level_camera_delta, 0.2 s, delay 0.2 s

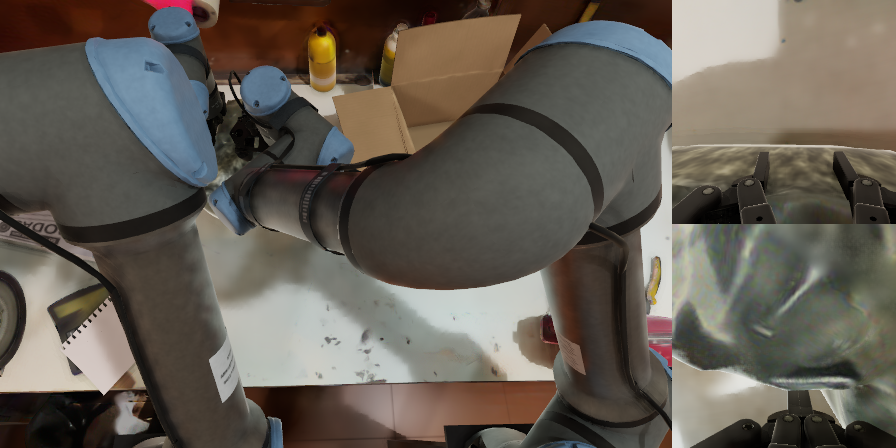R -65 791 524, 10 97 20, 1 -20 98, 1. L -255 801 595, 0 100 0, 21 0 98, 45. Camera 908, 1 90 44, 100 -2 0

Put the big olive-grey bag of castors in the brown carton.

R501473496501496501499 L509474488500497499501
